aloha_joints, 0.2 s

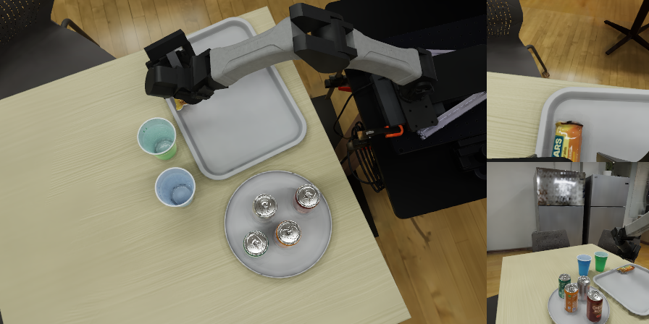R joints -10 147 113 -25 46 50, 538 -199 88, 22 -77 -59, -96 -28 0, 63. Camera 490 322 1104, -6 -25 -97, -97 25 -1
[-0.181, 2.567, 1.978, -0.442, 0.806, 0.871, 0.85]

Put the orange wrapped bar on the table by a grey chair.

[-0.180, 2.633, 1.979, -0.386, 0.812, 0.883, 0.85]
